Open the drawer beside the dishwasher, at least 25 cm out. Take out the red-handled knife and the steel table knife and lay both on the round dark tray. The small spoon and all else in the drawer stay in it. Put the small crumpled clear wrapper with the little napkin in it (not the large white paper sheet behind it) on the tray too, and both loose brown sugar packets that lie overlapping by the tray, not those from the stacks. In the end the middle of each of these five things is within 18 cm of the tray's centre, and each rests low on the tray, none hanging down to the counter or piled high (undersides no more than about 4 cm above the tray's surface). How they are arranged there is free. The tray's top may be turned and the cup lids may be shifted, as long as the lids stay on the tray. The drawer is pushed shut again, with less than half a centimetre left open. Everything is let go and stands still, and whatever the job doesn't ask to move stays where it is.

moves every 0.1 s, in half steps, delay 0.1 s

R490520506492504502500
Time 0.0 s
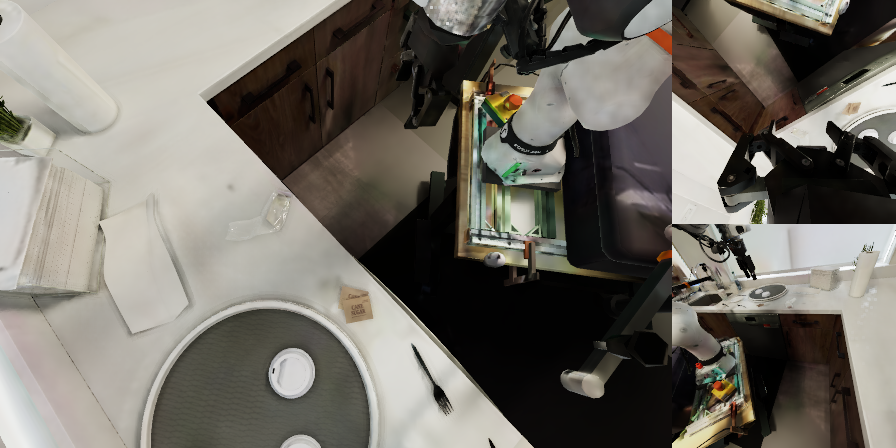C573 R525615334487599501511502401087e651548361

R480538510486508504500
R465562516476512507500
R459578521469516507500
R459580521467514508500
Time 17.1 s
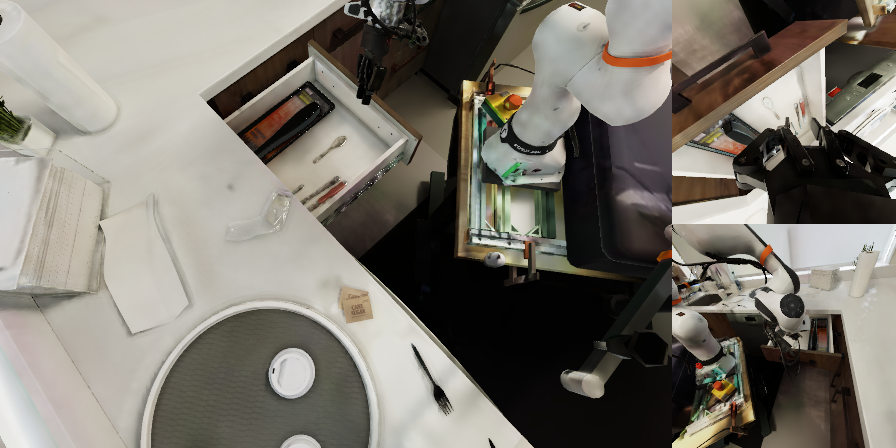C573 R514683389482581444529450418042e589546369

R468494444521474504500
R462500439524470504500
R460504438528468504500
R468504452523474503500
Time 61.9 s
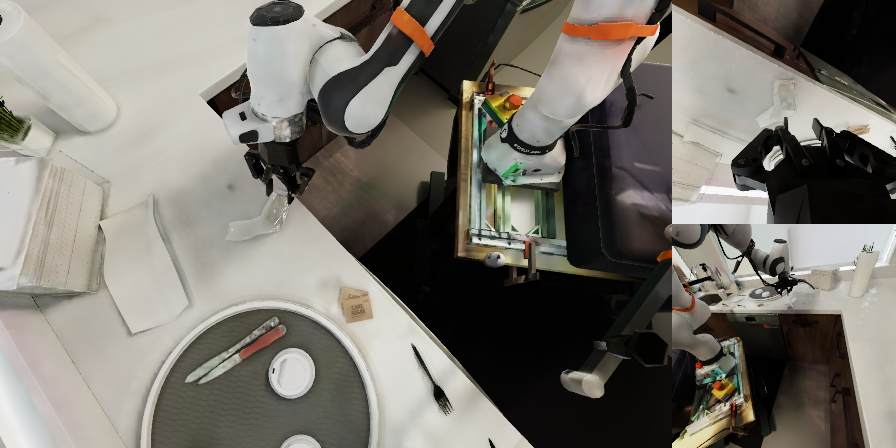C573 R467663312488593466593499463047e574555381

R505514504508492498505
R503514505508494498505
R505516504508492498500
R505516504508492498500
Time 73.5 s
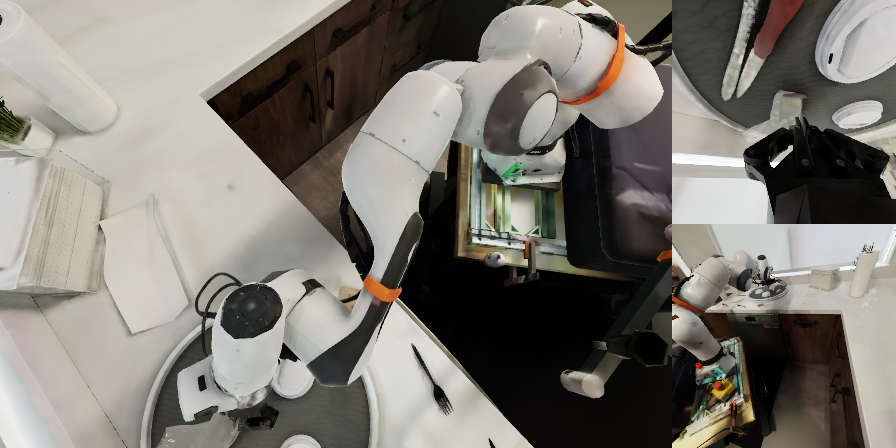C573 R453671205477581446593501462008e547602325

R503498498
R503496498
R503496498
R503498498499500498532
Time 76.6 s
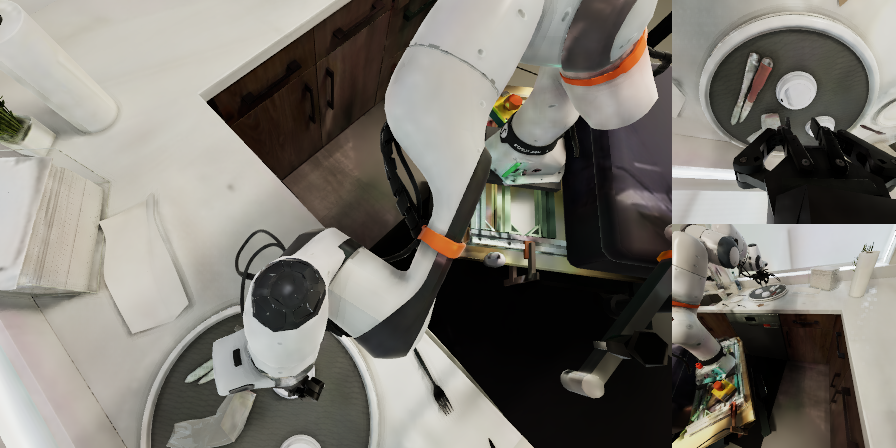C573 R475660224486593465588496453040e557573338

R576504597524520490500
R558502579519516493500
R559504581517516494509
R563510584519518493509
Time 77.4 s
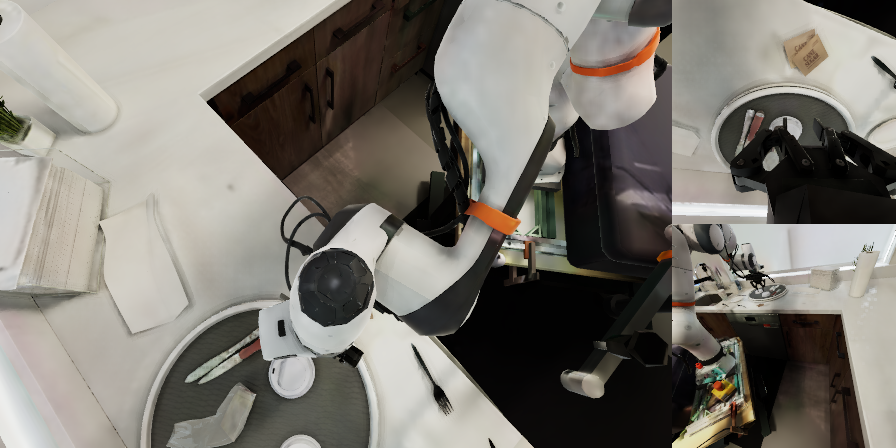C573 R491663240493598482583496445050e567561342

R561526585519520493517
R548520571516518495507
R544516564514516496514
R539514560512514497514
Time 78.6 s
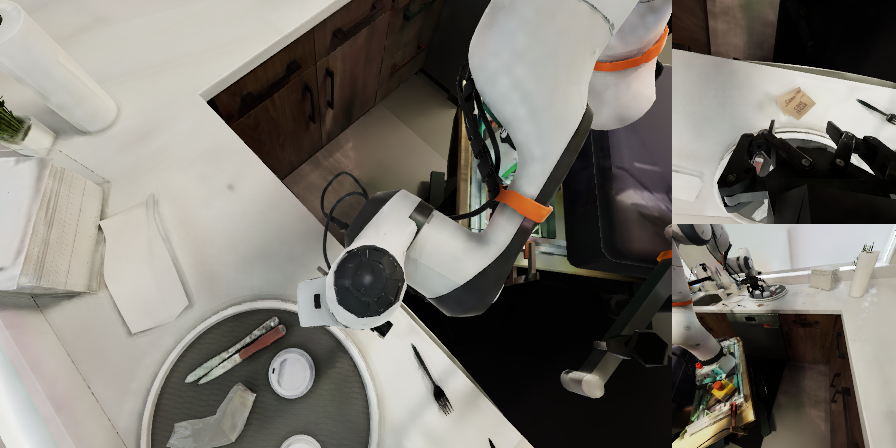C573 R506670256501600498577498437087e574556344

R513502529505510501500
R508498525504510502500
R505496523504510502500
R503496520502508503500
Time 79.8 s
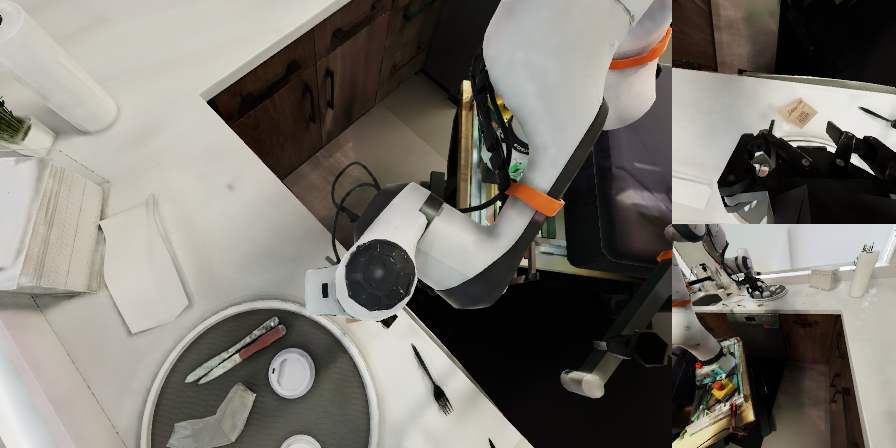C573 R508670261500600501574501433087e577553345

R496504493
R497504495
R499502494
R500502496
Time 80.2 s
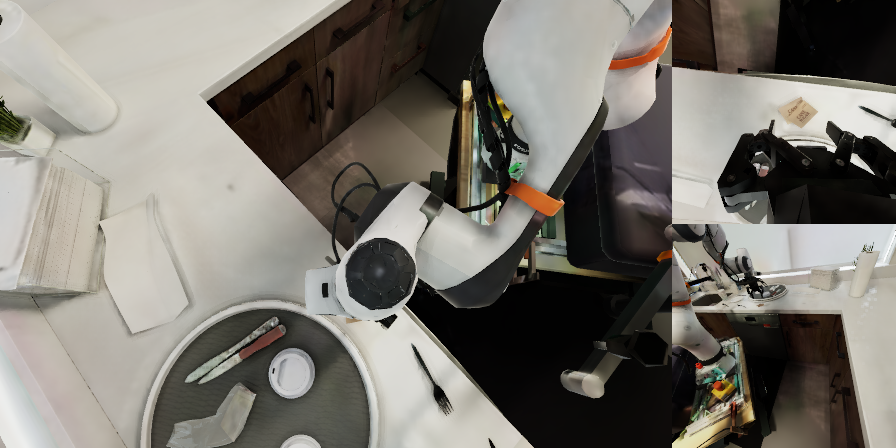C573 R508670261500600501574501433087e577554345

R500502496
R500502496
R500504496499494498500
R501506495499488498500
R502510492499474498500
R503512489499462498500
R503514486500452500500
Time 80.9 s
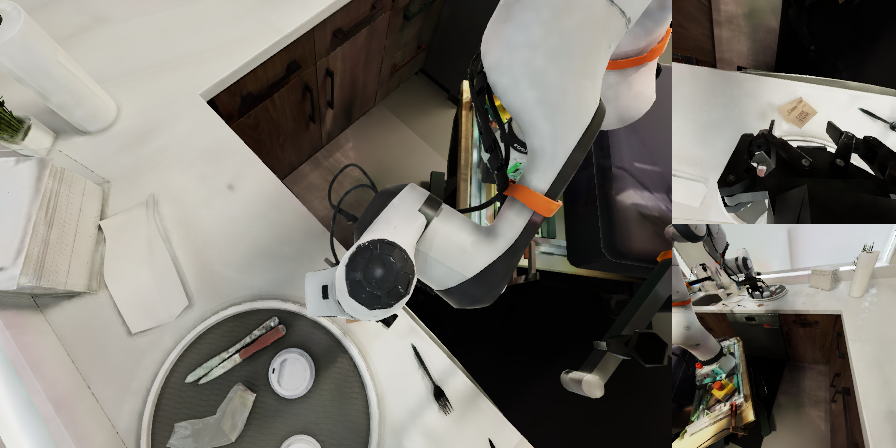C573 R508671260500600500578500437087e576554344

R503514486500446500500
R502514487501444502500
R499514487501442502500
R495514489499442503500
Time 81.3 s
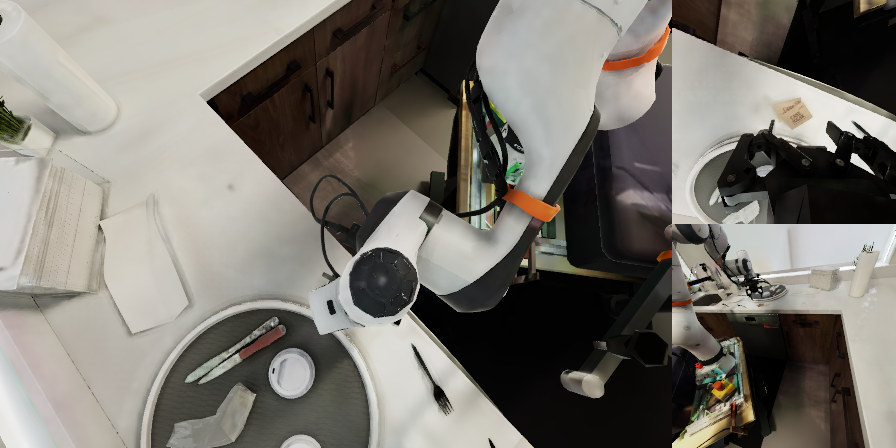C573 R510673258501600500590499457087e575555344

R494514487498440501500
R495514489498440501495
R495514489500440500495
R495514489501440502495
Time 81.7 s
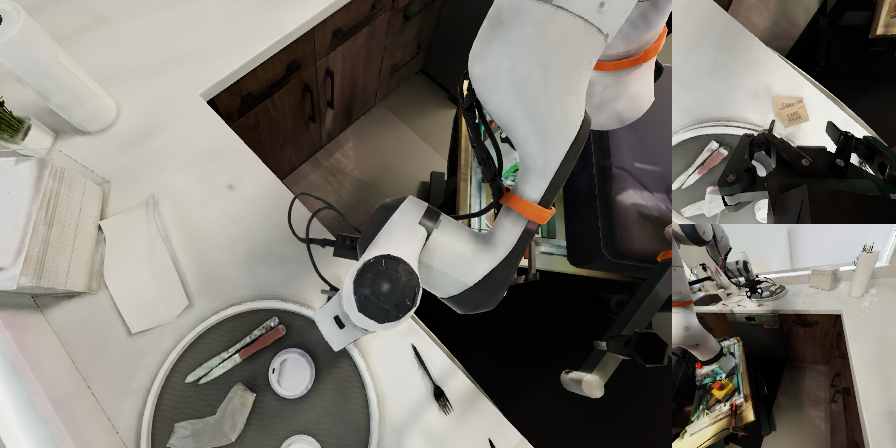C573 R511676257501600500599499484084e573556344

R493512488499440503500
R492522486498450501500
R492528486498460501500
R491526489498472501500
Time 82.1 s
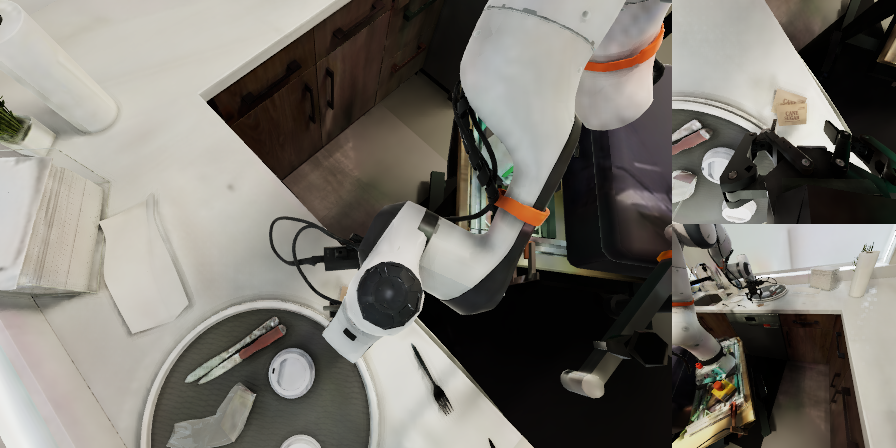C573 R512678256501600500600499509081e571558344

R489526490498482501500
R489524493498488501500
R487520494501492502500
R486520497501492502500
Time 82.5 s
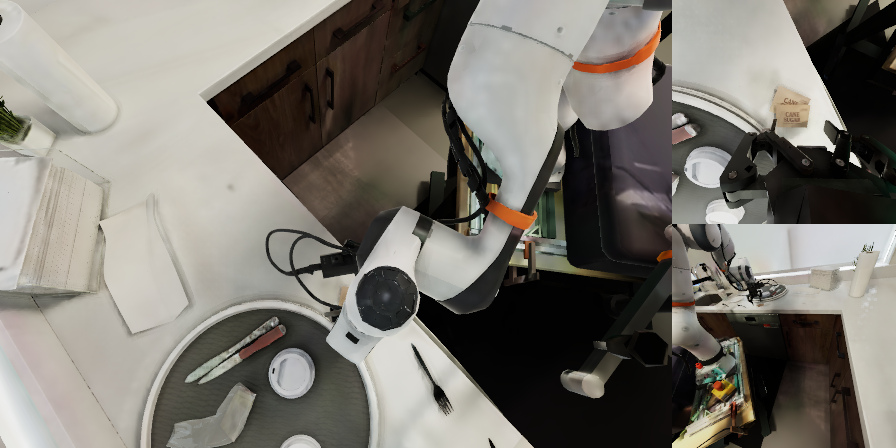C573 R513683255501600500599499517081e568560344

R485514495499494503500
R484514496499494503500
R484514496
R485516498
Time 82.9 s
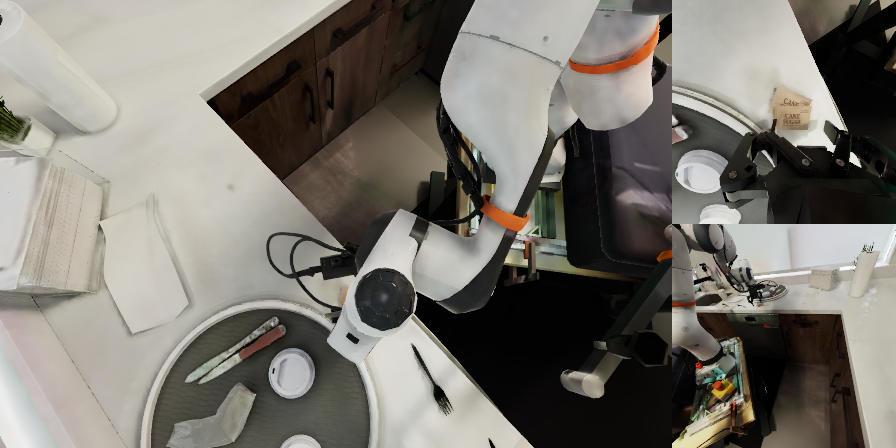C573 R513685255502600500598498518081e566561344

R485512498
R485506498
R484502496
R484500496
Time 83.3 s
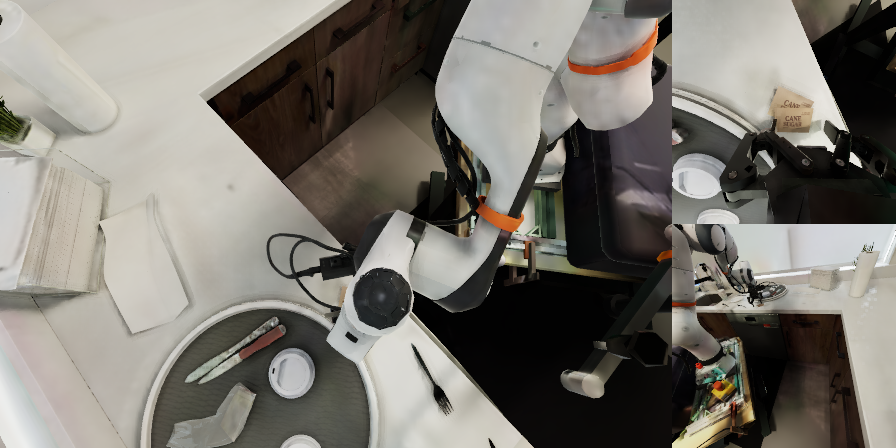C573 R513687255502600499598498518081e565562344

R484498496
R485498495
R488500496
R492500498
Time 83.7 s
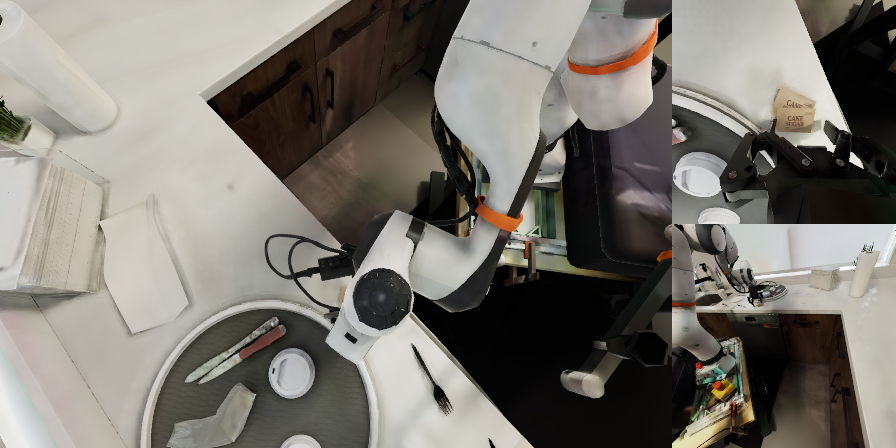C573 R512687255501600500598499519081e565562344

R496502498
hold
hold
hold
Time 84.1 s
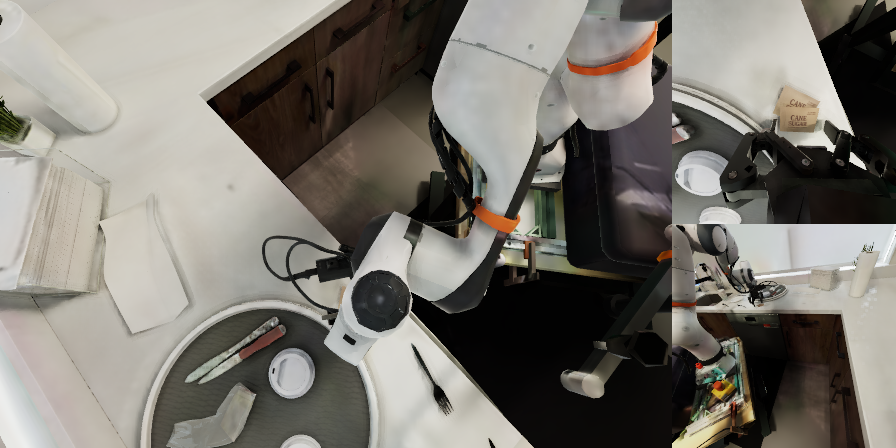C573 R511687254500600500598500519081e565563343

hold
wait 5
R501498502502500499460
R501498502502500499460
R501498502502500499460
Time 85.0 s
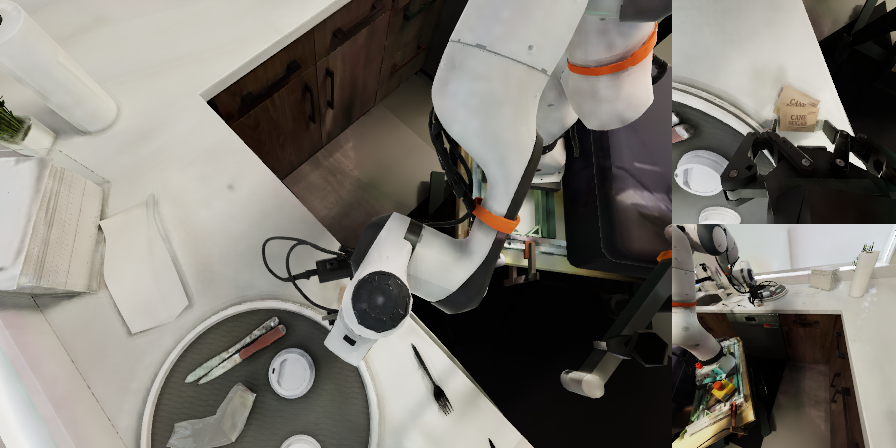C573 R511687254500600500598500520068e565563343

R501498502500500500460
R501500502500500500460
R501500502500500500460
R501500502500500500460
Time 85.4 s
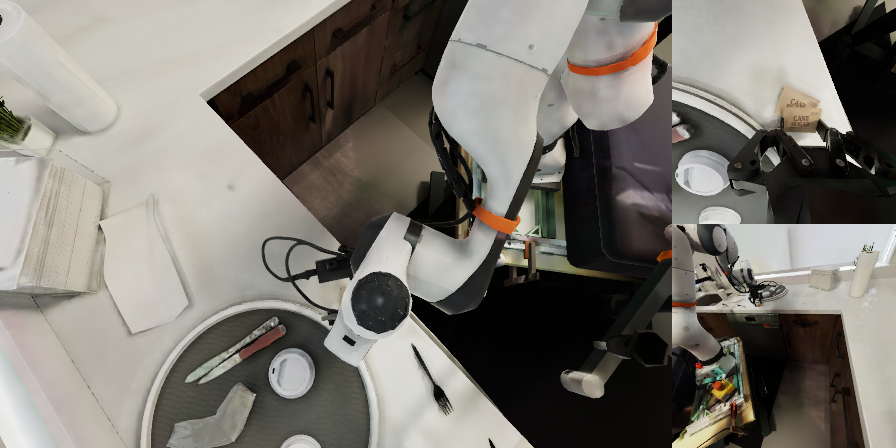C573 R511687254500600500598500520058e565563343

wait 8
R501478502500504500490
R501458502497506499490
R502418499496512500490
R502384496493516500490
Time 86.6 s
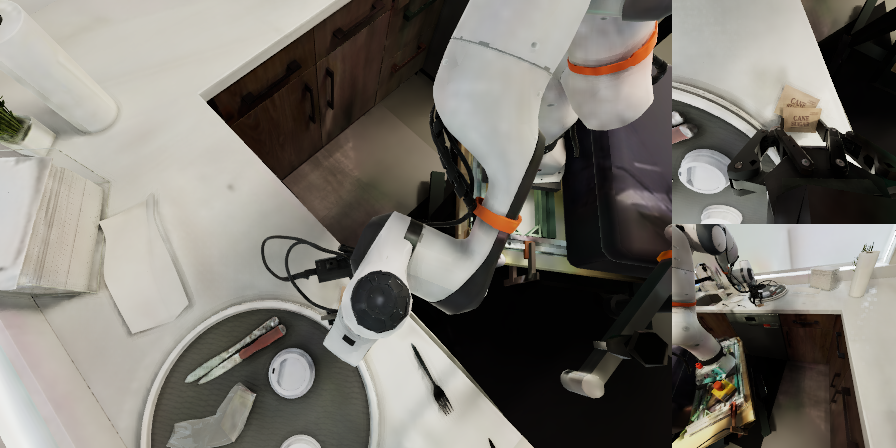C573 R510685254500600499598500519058e566562343

R494390471493518500490
R488410449493518500490
R485440434495516499490
R483470414493518497490
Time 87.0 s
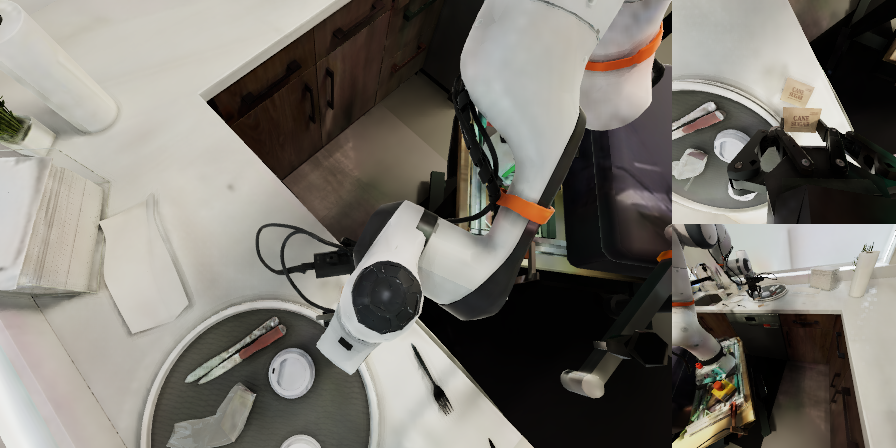C573 R508670250498600496599502512058e570558344

R480490402492520495490
R471504396492520495490
R465512393494520494490
R459514391495520496490
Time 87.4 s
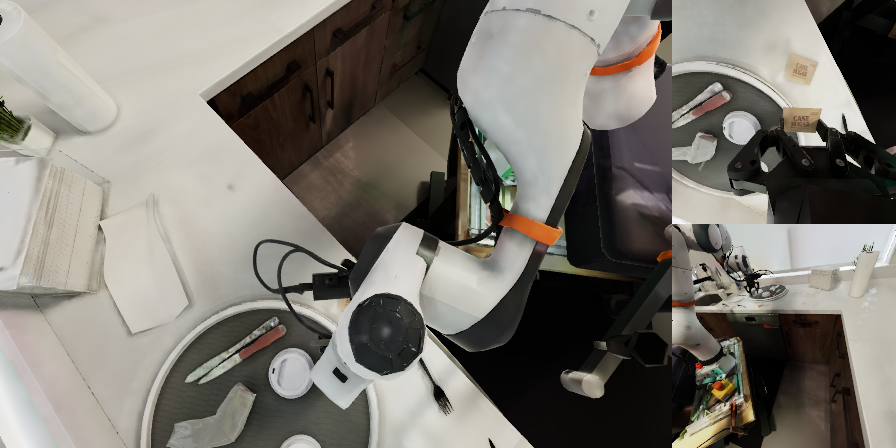C573 R507667239499600493600502506058e568562340

R458514392495520496490
R455512392493520497490
R455512392493520497490
R456512393495520499490
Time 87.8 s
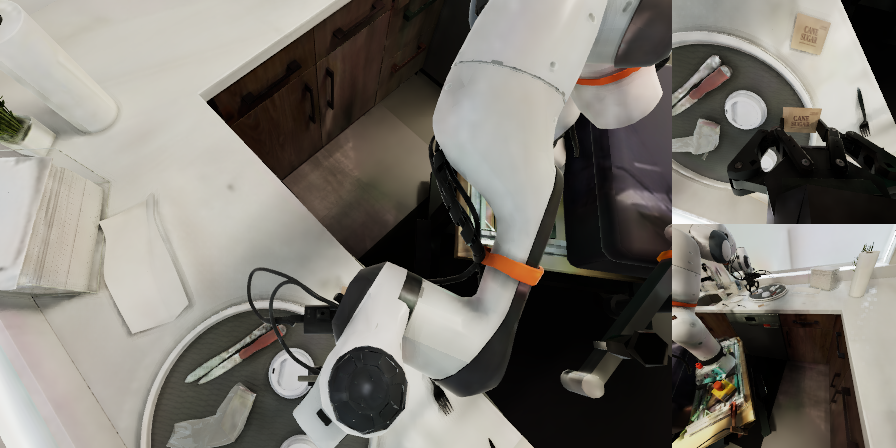C573 R503668225499599490600501500058e562570331

R455518396496520498490
R459524403496520498490
R461528414496518498490
R464528430497516499490
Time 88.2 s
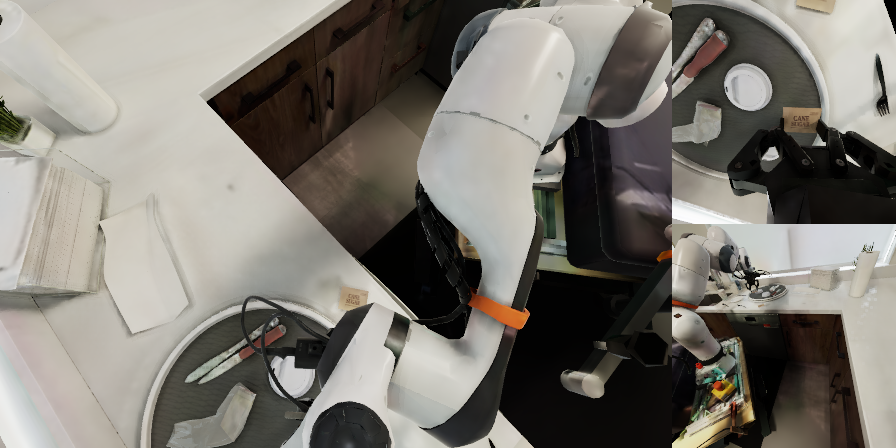C573 R499668211499599488600500494058e560581322

R470534451497514499490
R476536468500512500490
R481538481500510500490
R484534486500510500490
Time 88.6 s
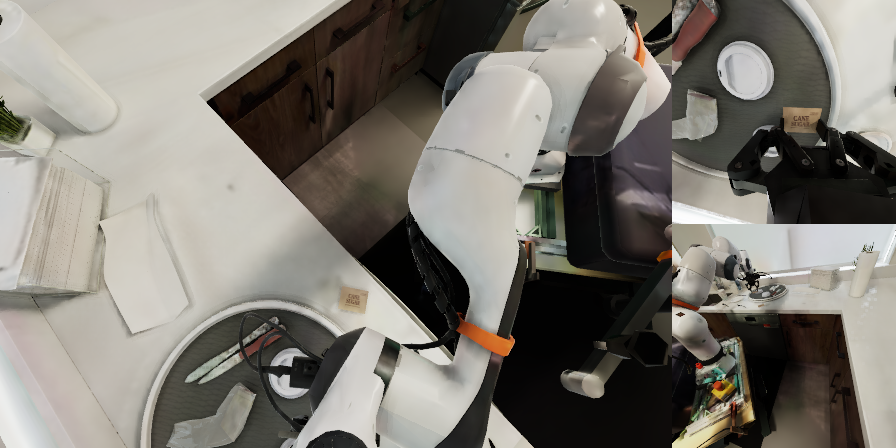C573 R497673204499599486600500491058e559589316

R487530489500508500490
R488526491500508500490
R488526491501508502490
R488528491501508502490
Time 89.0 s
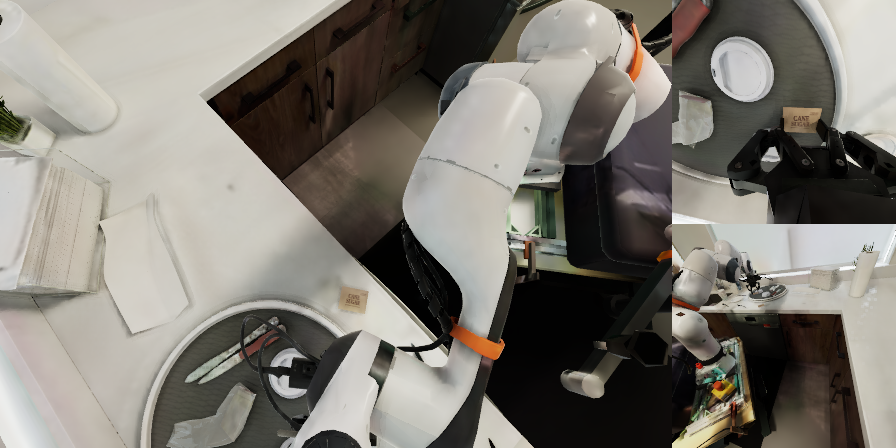C573 R496676204500599486600499491058e558592315

R489524493501508502490
R490520492499508503490
R489514493499508503490
R489510493499508503490
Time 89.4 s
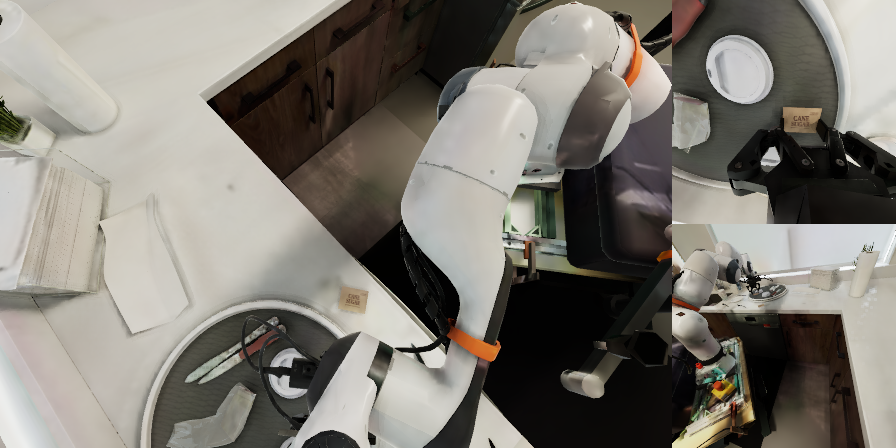C573 R496678204500599487600499491058e558593314

R489510493498508501490
R489510493498508501490
R490510492498506501490
R493508493
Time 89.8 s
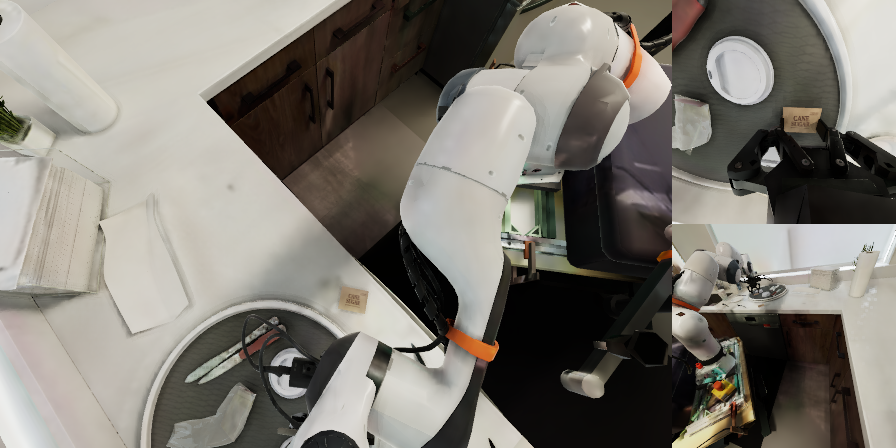C573 R495678204499599487599499489058e558594314

R496504493
R497500495
hold
hold
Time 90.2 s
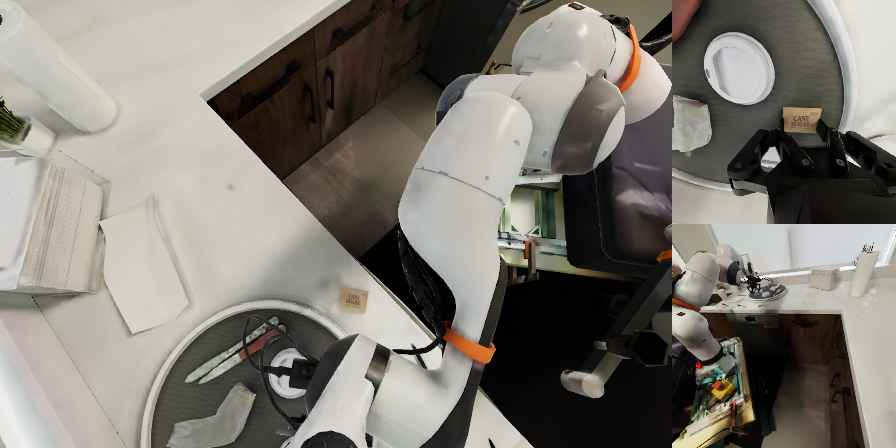C573 R495679203499599486599499488058e558595313

hold
hold
hold
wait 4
R502500503500500500514
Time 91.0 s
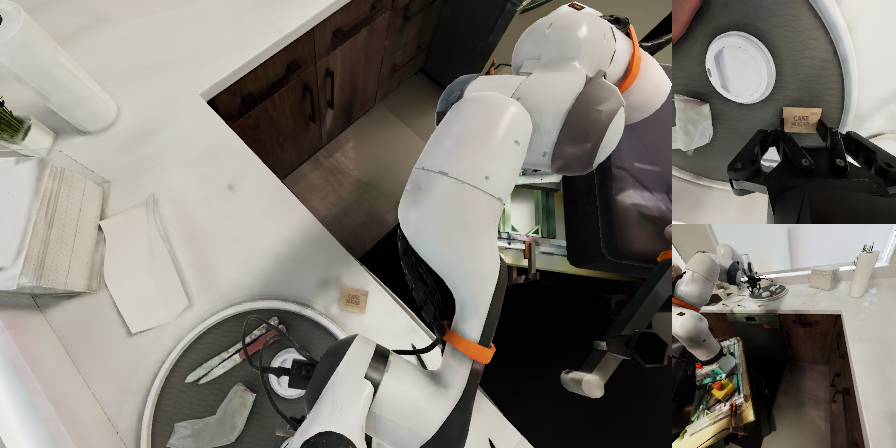C573 R495679203499599486599500487058e558595313

R502500503500500500513
R502500503500500500513
R502500503500500500508
hold
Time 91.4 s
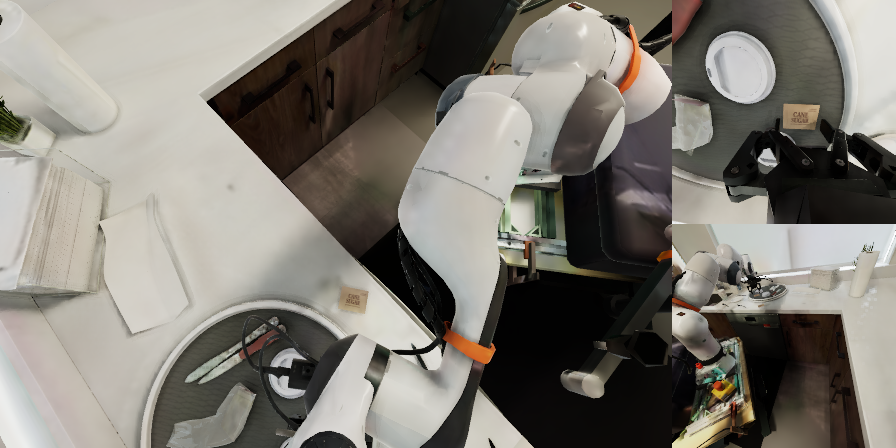C573 R495679203499599486599500487071e558595313

hold
hold
hold
hold
hold
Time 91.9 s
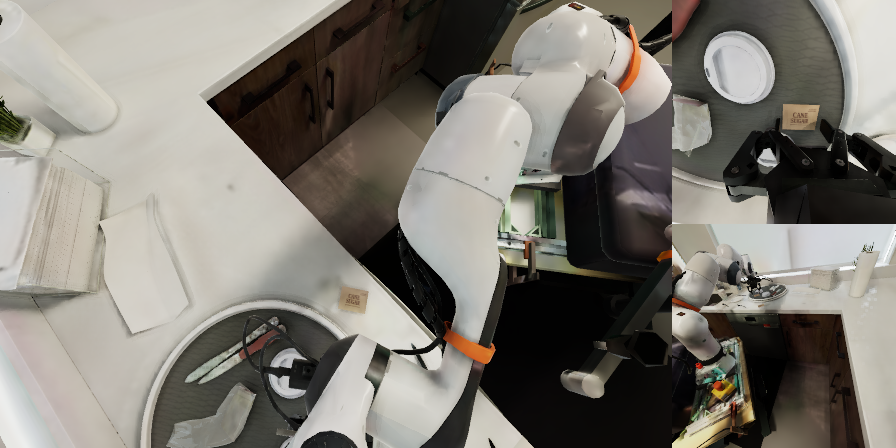C573 R495679203499599486599500488071e558595313

R501498502
R501474509
R501454513
R507442538503502501500
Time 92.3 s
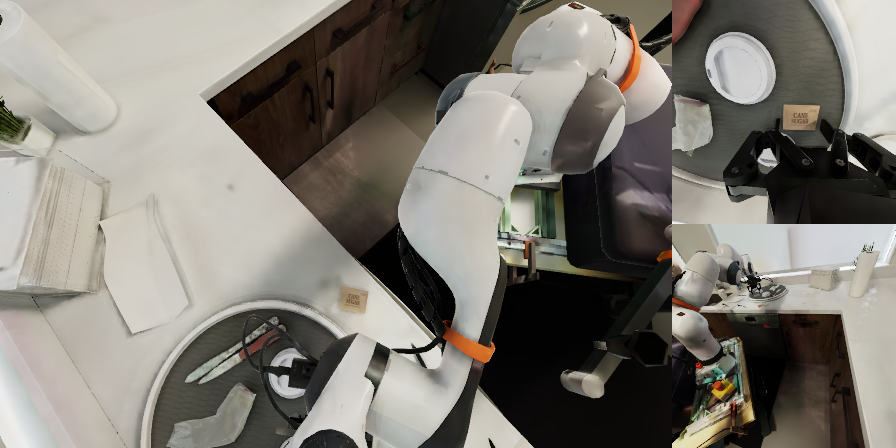C573 R494678203498599486599500488071e558594314

R517440562505502497500
R525450571507502496500
R534468587506504494505
R540484595507504493505
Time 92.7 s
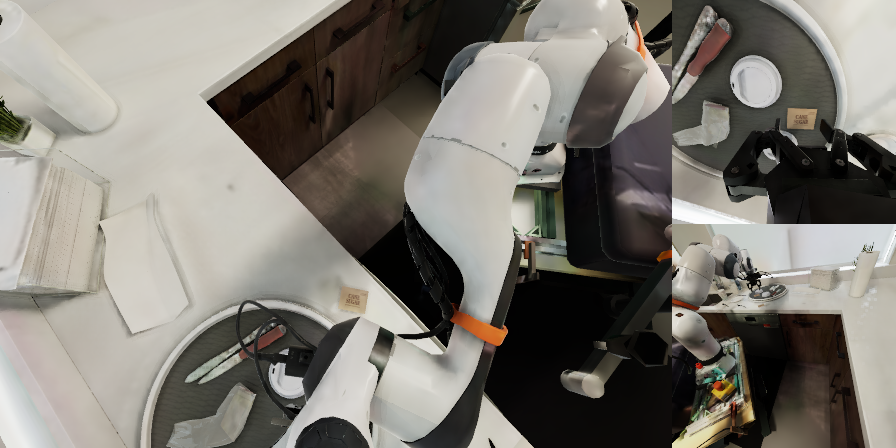C573 R493670210497599488599502487072e558585319

R544494599506504494500
R538498573504504495500
R538496570502504496500
R539494572502504496500
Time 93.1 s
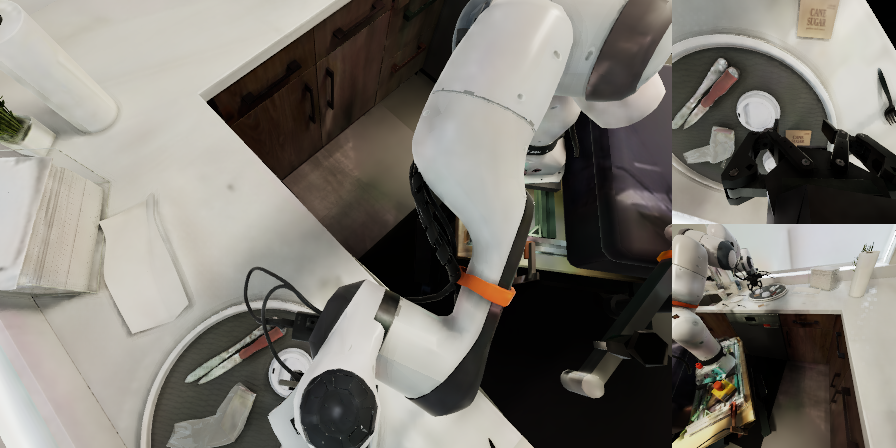C573 R496670224498600492599501485076e560575328

R543492582502504496500
R535488561
R534486564502504496507
R534486568502504496507
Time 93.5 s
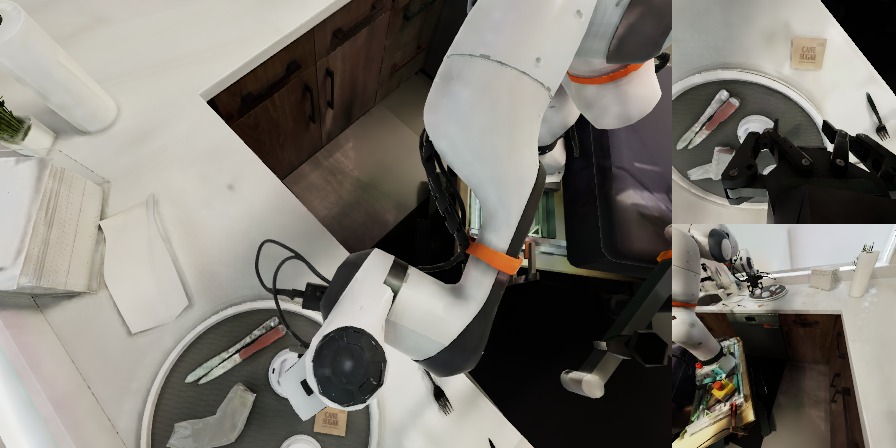C573 R499671235498600495599501483077e563568335

R537486576502504496505
R531484554
R530484557
R531486558500500500500
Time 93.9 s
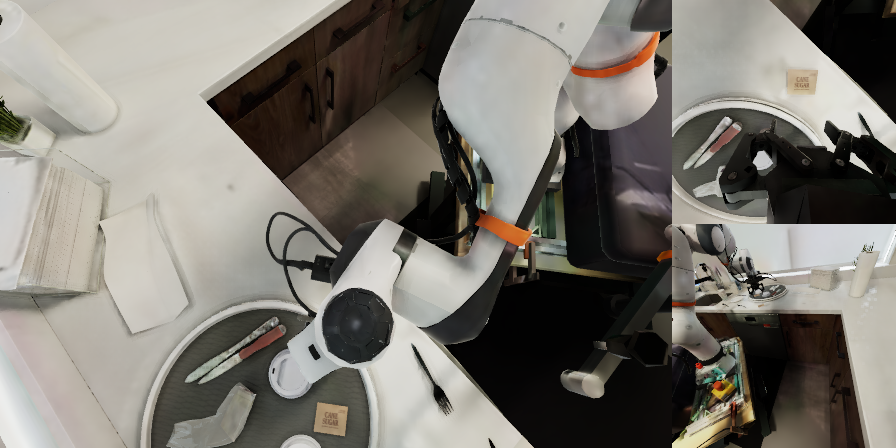C573 R502672247499600498598500480083e567562340

R533488569502498499500
R531506566502498499505
R527520556501498497505
R522518531
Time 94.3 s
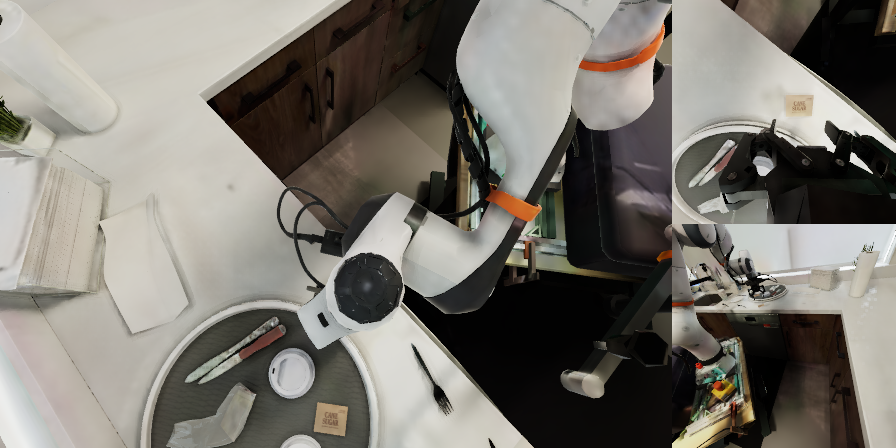C573 R505674259500600502597501477085e571557345

R513526506496494498500
R506528487495494499500
R499528479494492501500
R494526475494492501500
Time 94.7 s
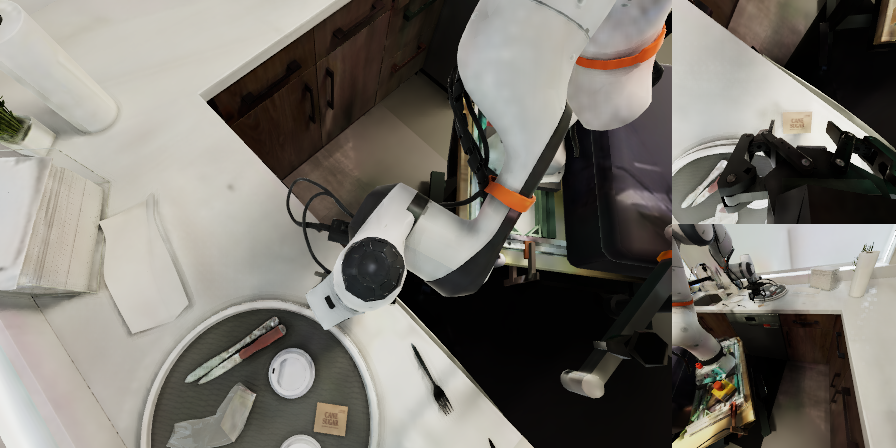C573 R508680265501600502597500476087e572556346

R492524472496494500500
R490522469496494500500
R491518466496494500500
R490516464496494500500
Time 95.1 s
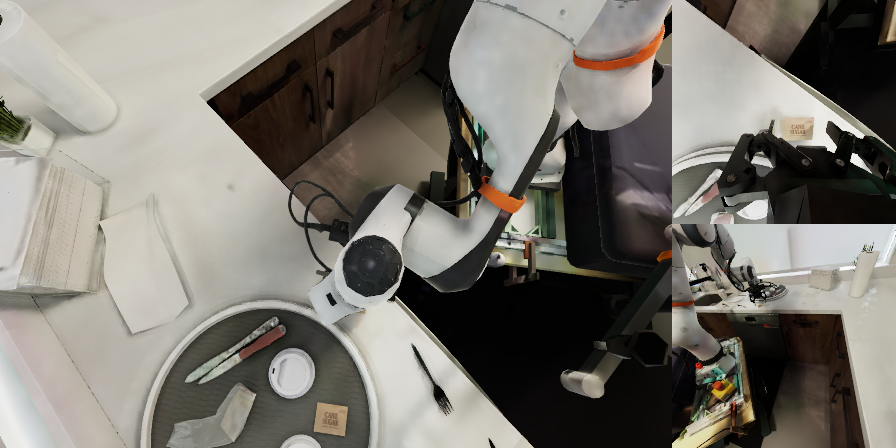C573 R508684266501600502597500477087e570557346

R490516464496496500500
R490516464e484518482
R490514464e486516481
R491508466
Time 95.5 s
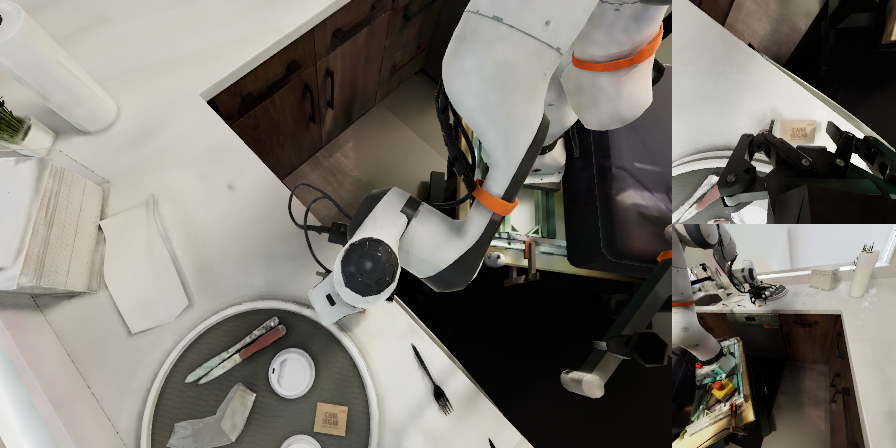C573 R508687266501600502597499477087e569558346

R493500465
R493496465
R493494465
R493494465
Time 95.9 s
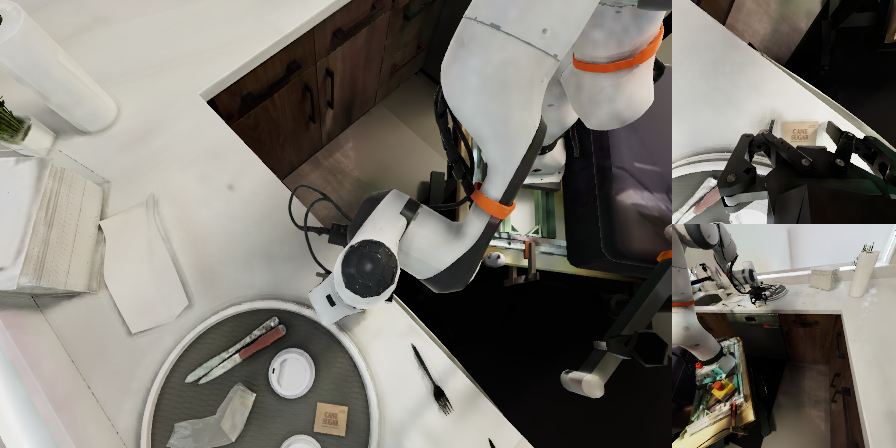C573 R508688266501600501597500477087e569559345

R492496467
R492498475
R493500485
R495502496
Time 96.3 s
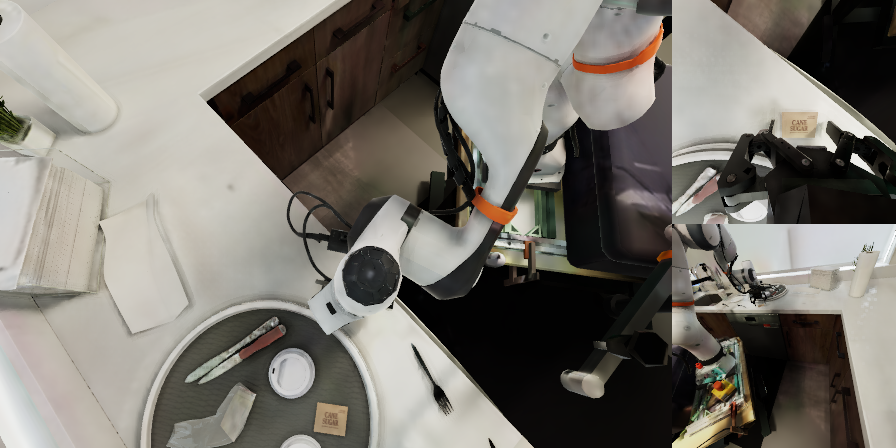C573 R507687262500600500598500478087e568560344

hold
R500500504
R503498505
R505496504
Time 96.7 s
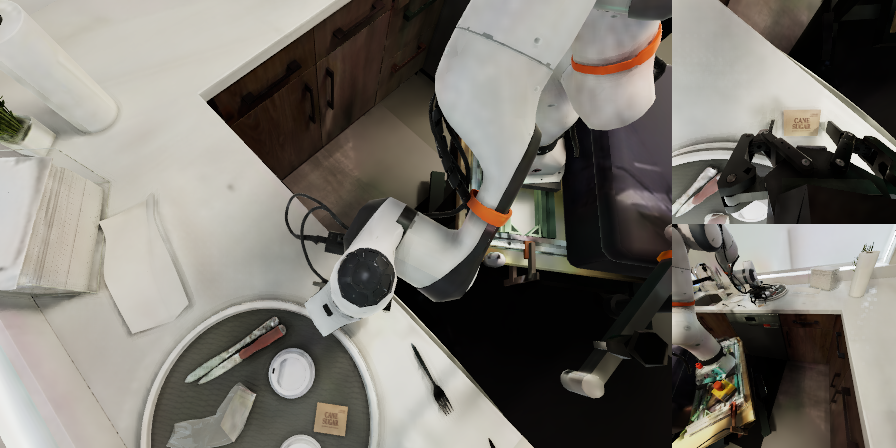C573 R507688261500600499598499478087e567560343

R505496504
R505496504
R503496505
R502496503
R502496503
R501494502
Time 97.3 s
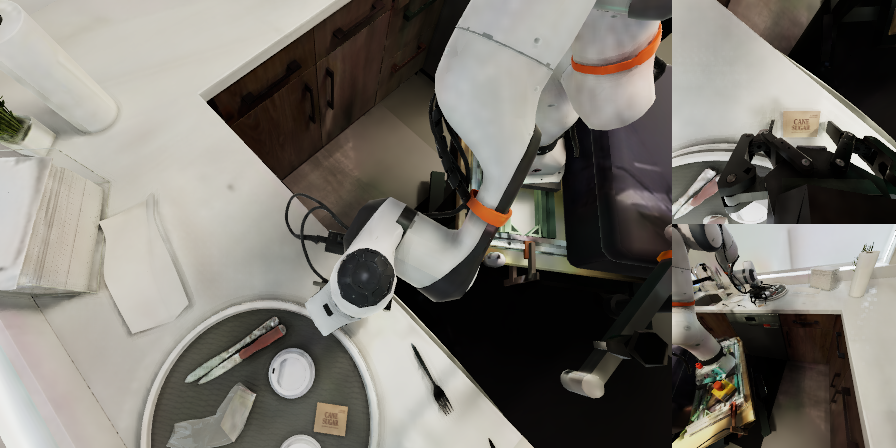C573 R507688261501600500598499478087e567560343

R501494502
R503496501501500502460
R503496501500500500460
R503500501500500500460
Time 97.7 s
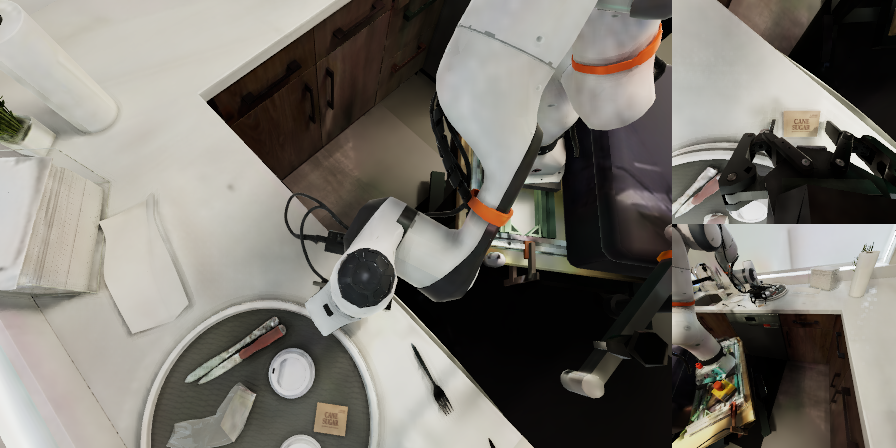C573 R507687261500600500598500479074e567560343

R503500501500500500460
R503502501500500500460
R503502501500500500460
R503502501500500500460
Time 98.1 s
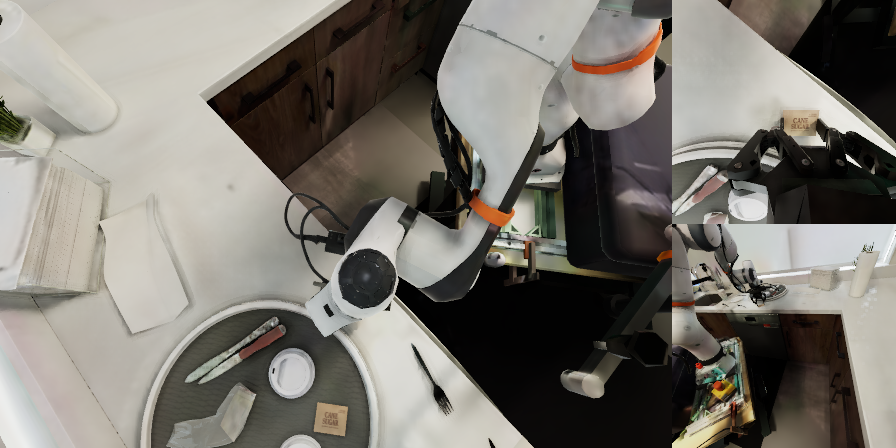C573 R507687261500600500598500479058e568560343

R503502501500500500460
R503502501
R503502501
R503502501
R501502502
R501502502
R501502502
R501502502
R501502502
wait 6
R501480502
R500458500498498501490
R500418496496498500490
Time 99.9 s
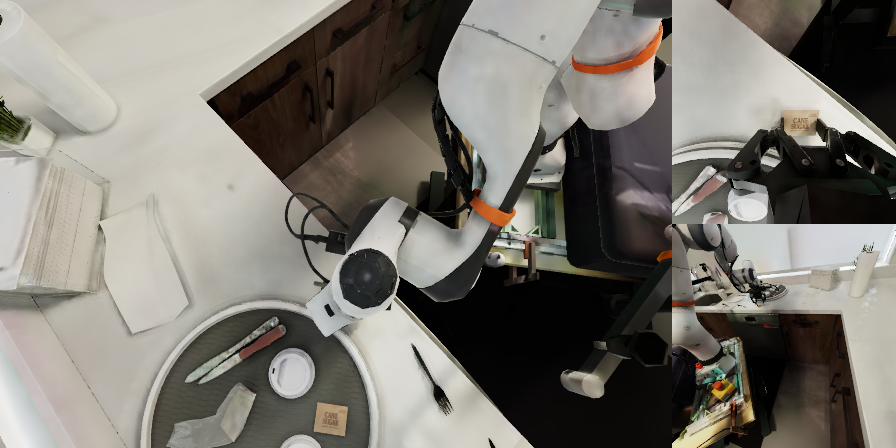C573 R507687261500600500598500479058e568559344

R496380493494496501490
R488386470492494502490
R481406446493494504490
R478434426494494501490
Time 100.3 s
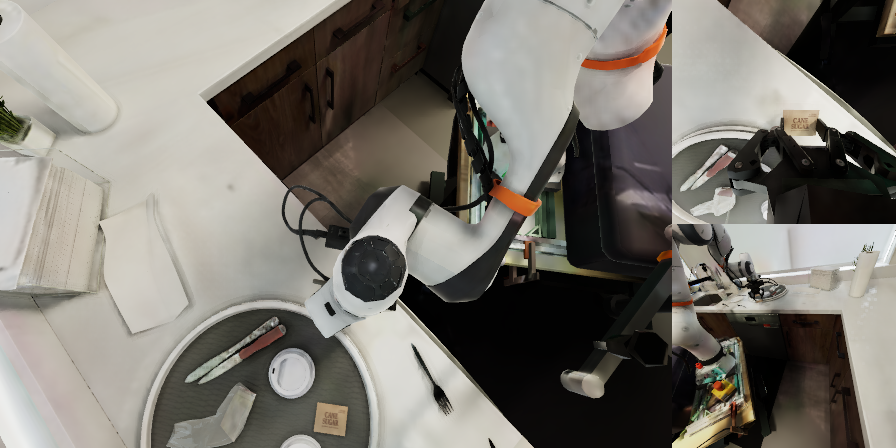C573 R507674259500600497598500480058e573556345

R475464410495494499490
R470482397493496497490
R464496388493496497490
R464502414
